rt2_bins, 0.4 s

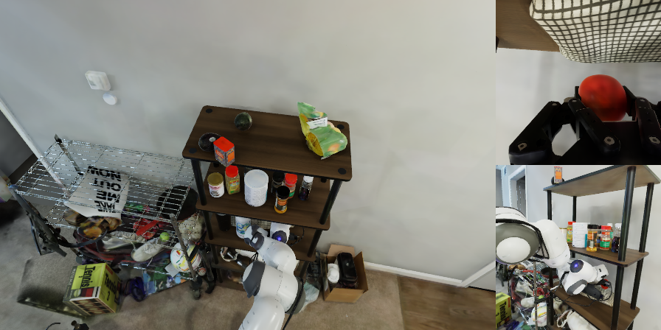R 841 -60 95, 81 5 -59, -10 99 -5, 54. Camera -20 -75 1469, 63 15 -76, 23 -97 0

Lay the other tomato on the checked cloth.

0 139 129 124 126 126 127 99
